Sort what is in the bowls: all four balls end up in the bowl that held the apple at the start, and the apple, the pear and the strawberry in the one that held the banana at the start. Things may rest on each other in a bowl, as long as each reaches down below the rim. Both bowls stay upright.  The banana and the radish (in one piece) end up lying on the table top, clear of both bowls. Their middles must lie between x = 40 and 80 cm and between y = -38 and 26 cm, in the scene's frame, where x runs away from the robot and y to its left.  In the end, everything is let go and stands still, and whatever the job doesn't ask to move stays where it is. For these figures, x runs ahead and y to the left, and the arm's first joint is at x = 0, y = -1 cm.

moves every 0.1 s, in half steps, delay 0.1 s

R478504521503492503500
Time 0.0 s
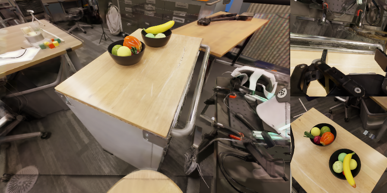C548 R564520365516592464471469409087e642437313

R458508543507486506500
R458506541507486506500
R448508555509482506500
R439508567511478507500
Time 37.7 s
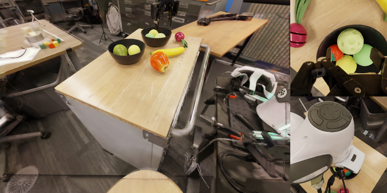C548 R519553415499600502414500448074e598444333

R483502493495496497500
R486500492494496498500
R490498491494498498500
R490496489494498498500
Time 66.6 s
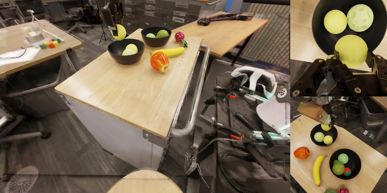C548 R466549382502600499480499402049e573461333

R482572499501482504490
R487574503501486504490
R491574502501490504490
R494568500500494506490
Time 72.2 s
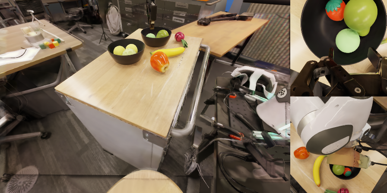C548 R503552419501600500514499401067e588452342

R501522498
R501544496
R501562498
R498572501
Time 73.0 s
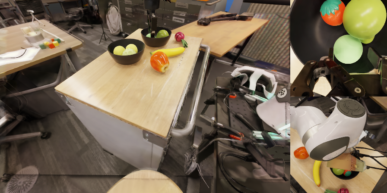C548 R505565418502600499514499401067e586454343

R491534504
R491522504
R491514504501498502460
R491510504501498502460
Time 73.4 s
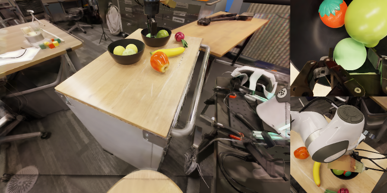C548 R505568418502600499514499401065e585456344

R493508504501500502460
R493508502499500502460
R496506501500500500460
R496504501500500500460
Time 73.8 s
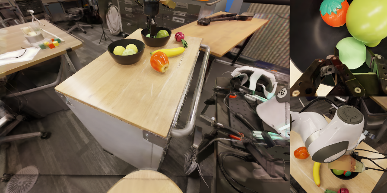C548 R504568418501600499514499401049e585456344

R496490501500500500460
R496476501
R496450501
R498426499
R498394493
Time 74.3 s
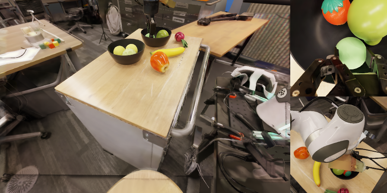C548 R503565419500600500514500401049e585455343

R502370486
R496360476
R492360469
R496400474
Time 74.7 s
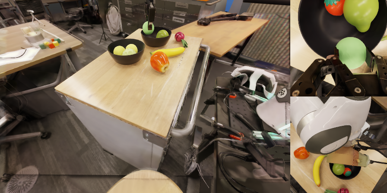C548 R500548417498600499516500401049e588452341

R504440485502504494490
R512476495502504492490
R516492500500504492490
R518494501500504492490
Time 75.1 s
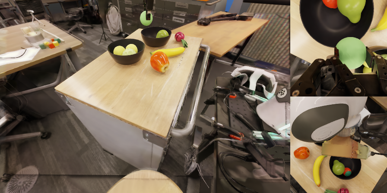C548 R499541414497600499516500401049e590450339

R516494502500504492490
R514494504502504492490
R507492504502504494490
R503492503
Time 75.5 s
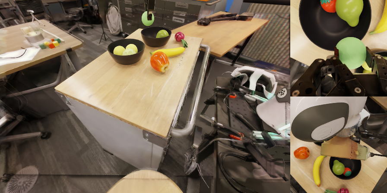C548 R501541414501600499515499401049e590450339

R499494502
hold
hold
hold
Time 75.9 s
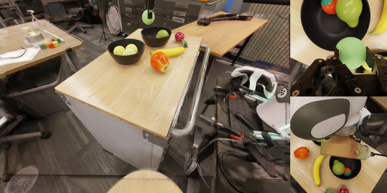C548 R501540415501600500514499401049e590450339

R498504499
R498504501
hold
hold
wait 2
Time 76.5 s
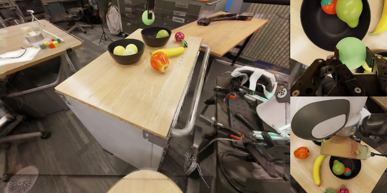C548 R501540415501600500514499401049e590450339

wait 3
R479500484499486502490
R459500468499472502490
R440500453499458502490
R429502448500452500490
R425504447501448498490
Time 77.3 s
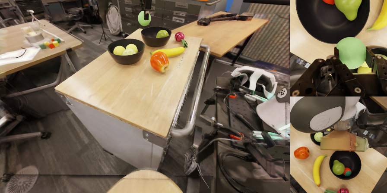C548 R494540409500600499528499404049e588451338

R425506447501446498490
R425508449501444498490
R427510449501444498490
R426516451501444498490
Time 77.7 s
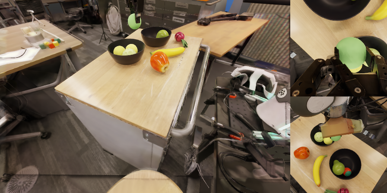C548 R482541400501600500552499414049e583454338

R426524451500446500490
R437542458500446500490
R445556467502446499490
R463566482502458499490
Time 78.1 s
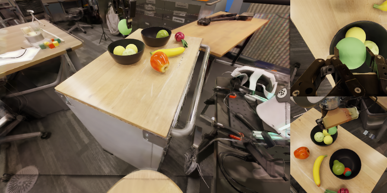C548 R473546392502600499572498430049e578459339

R474568495502472501490
R483560502501482502490
R488552505503488505490
R491532504503492505490
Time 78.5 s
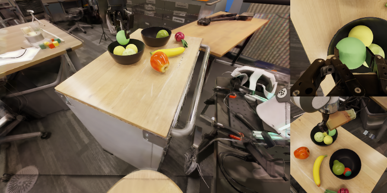C548 R471556391503600499578497438049e574462340

R495516503503494505490
R499504502503494503518
R500500500503494503518
R500500500501494502518
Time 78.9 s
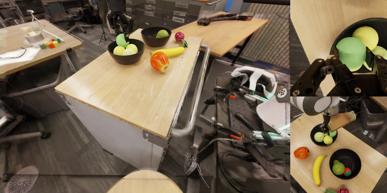C548 R470557391502600499578498438054e573463340

R500500500501494502513
R501484498
R502468499
R510444492501494502520
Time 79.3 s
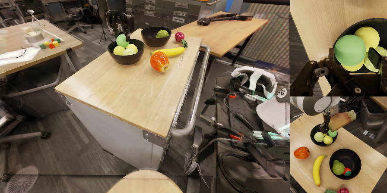C548 R469557392501600500580499440067e574463340

R516420488500492500520
R542426468500482500517
R565440449499474498508
R583460435499468496500
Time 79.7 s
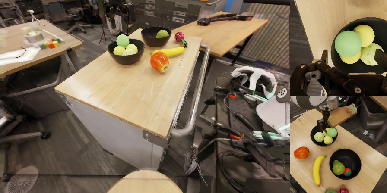C548 R471547390499600501584501446087e578458338

R594476426499466496500
R599486425499464498500
R599492425501462498500
R600498427500462500500
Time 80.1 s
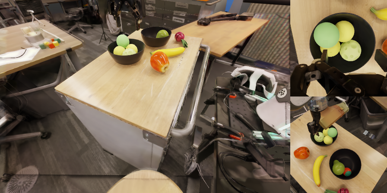C548 R482544381501600500592499462087e587450332

R600502427502462501500
R600504429502462501500
R599508431502462501500
R594512434501464502500
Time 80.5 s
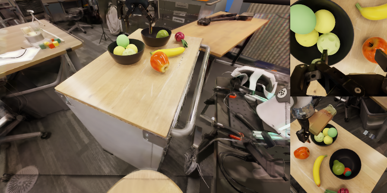C548 R494546371502600500598498481087e597443327

R586514440501468502500
R571510451501474502500
R556514459499478502500
R544514468499480502500
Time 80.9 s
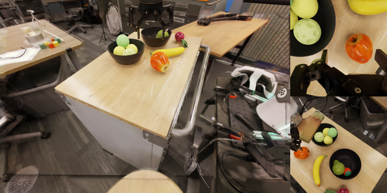C548 R504548364502600501600498495087e605440322

R536516472499484502500
R529514477499486502500
R524512479499490502500
R519508482499490504500
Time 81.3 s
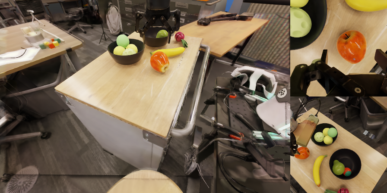C548 R508552361502600501600498503087e609438320

R517506484499492504500
R517504484499492502500
R515504481499492502500
R512500485
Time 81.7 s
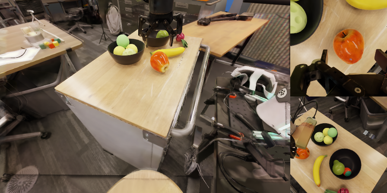C548 R510554360502600501600498508087e610438320

R507498487
R506494491
R504492493
R503492495
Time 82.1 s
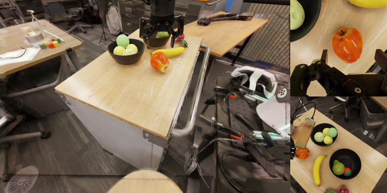C548 R511554359502600501600498509087e611438319

R502494494
R502494494
R502496494
R501498496
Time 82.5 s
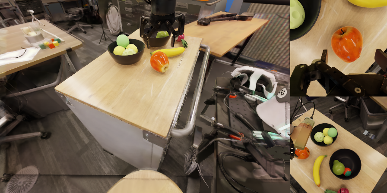C548 R511553359501600501600499510087e611438319

hold
hold
hold
hold
R498522501498494501500
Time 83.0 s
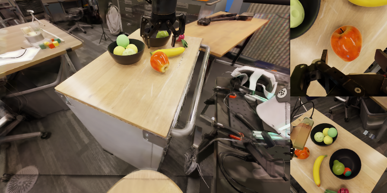C548 R511553358501600501600499509087e612438319

R499542504500486500500
R501558504500486500500
R500568506501492498500
R498568508
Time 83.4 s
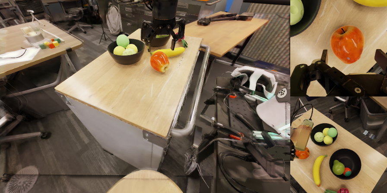C548 R512559358500600501599500515087e610438319

R496564509
R496554509
R495546511
R497532512
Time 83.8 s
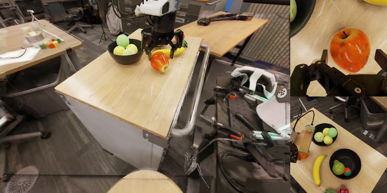C548 R512567357500600500599500515087e607439321

R497520512
R497512512
R497508512
R497506512502498499460
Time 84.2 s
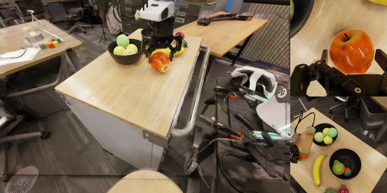C548 R511568357500600500599500515087e605440322

R497506512502498499460
R497504510501498498460
R497500505501498498460
R497500503501498498460
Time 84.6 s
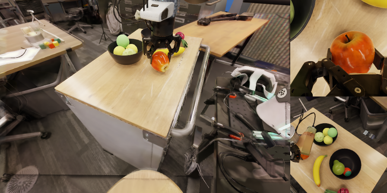C548 R511568358500600501599500516071e605440322

R499500502501500498460
R500488500499500498460
R500476500
R500450500
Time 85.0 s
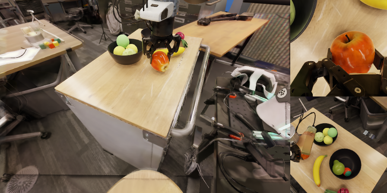C548 R511568359500600501599500516071e605440322

R502426499
R505392497
R509368498
R511356505
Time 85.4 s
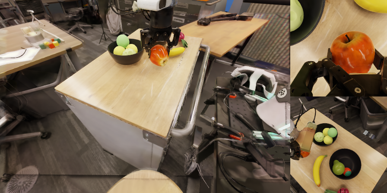C548 R510558361500600502599499516071e608439321

R512356509
R514396504
R512438495
R511474489
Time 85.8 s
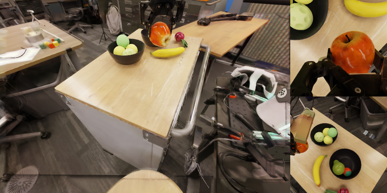C548 R510541364500600503599500516071e614437318

R510490484
R508494484
R506492487
R503490490
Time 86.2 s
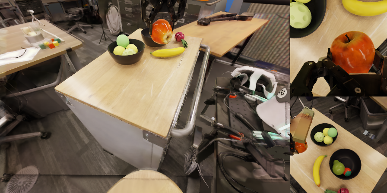C548 R511541362501600502599499516071e615437318

R500490494
R501492496
R501496498
hold
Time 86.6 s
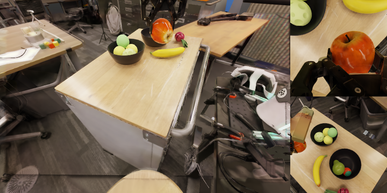C548 R511540362501600501599499516071e615437317

hold
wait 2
R498502524500516500490
R495502548500534500490
R491502572502548501490
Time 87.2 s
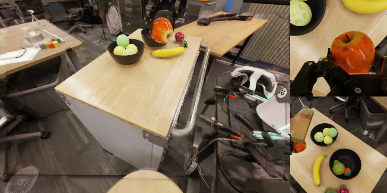C548 R511540363501600500599499511071e615437318

R487504588500556500490
R481508594500560500490
R479510594501560498490
R477512593501562498490
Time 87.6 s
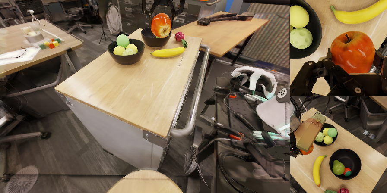C548 R511539375500600501599501485071e612438321

R476510591499562498490
R476510591499562498490
R475510593499560498490
R477512593501560498490
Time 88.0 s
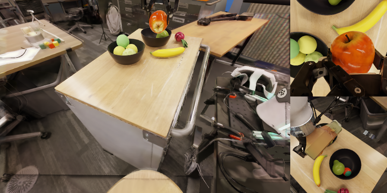C548 R510539387500600500590500457071e607440326

R477514593501560498490
R477516593499562498490
R477516593499562498490
R477518595499562498490
